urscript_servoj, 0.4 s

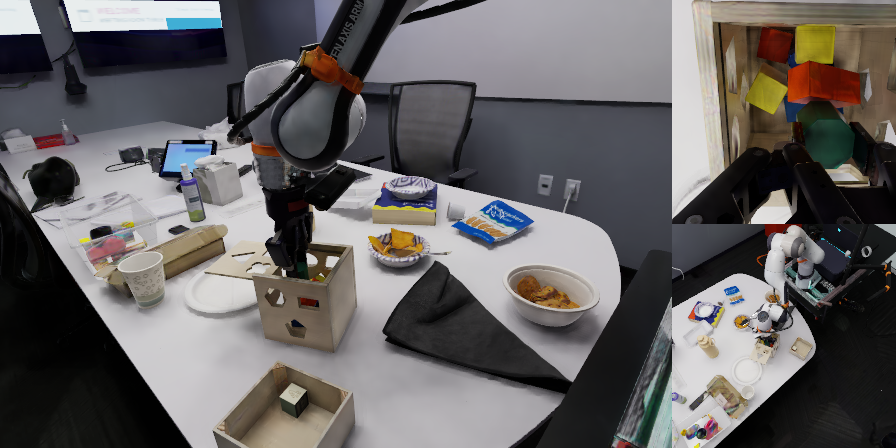R joints 6 36 15 -113 -15 148 3, 568 217 123, -1 1 -100, -45 89 1, 37. Camera 68 550 483, 68 -60 -42, -68 -73 -8
servoj([0.1067, 0.6313, 0.2532, -1.9726, -0.2641, 2.5895, 0.0529])
rq_move(147)

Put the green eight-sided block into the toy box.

servoj([0.1130, 0.6639, 0.2475, -1.9486, -0.2695, 2.5972, 0.0578])
rq_move(255)
